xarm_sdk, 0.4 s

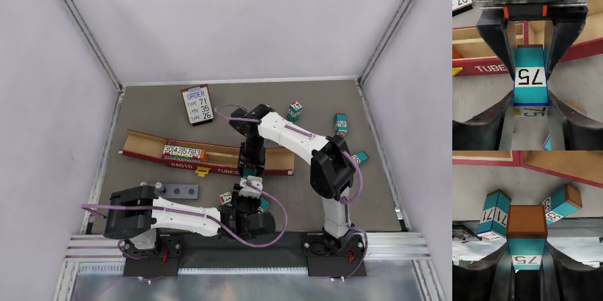R 206 -28 126, -23 11 -97, -17 -98 -7, 35. L 165 -21 131, 95 -16 -27, -19 -98 -8, 35. Camera -157 10 965, 49 4 -87, 0 -100 -5
right.set_servo_cartesian([205.8, -27.7, 126.1, -176.0, 14.2, -8.9])
right.set_gripper_position(326)
left.set_servo_cartesian([165.4, -21.0, 131.5, -164.0, -73.5, -26.1])
left.set_gripper_position(326)

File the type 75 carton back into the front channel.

right.set_gripper_position(515)
left.set_servo_cartesian([165.3, -21.1, 129.3, -164.8, -73.0, -25.4])
left.set_gripper_position(225)
